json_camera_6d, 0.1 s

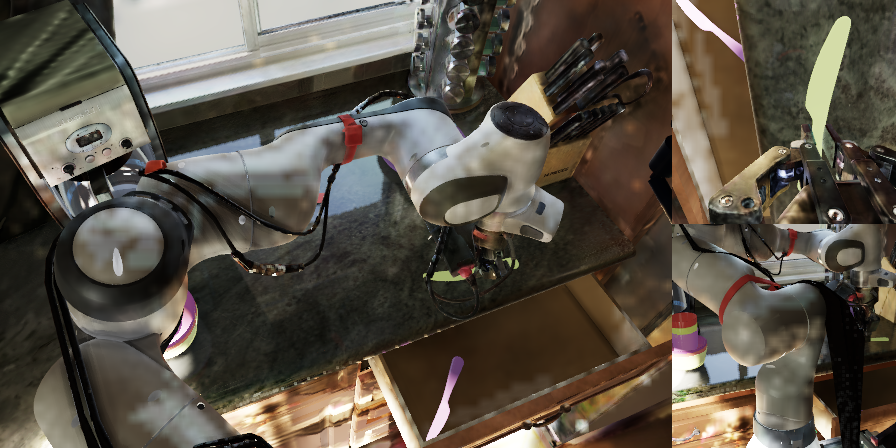R 243 73 903, 8 57 82, -28 -77 57, 15. Camera 1007, 0 -60 -80
{"arm": {"position": [0.243, 0.073, 0.903], "rotation": [-0.958, 0.272, -0.097, -0.277, -0.773, 0.571], "gripper": 0.015}}

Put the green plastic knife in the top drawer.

{"arm": {"position": [0.240, 0.098, 0.875], "rotation": [-0.930, 0.335, -0.151, -0.364, -0.787, 0.499], "gripper": 0.000}}
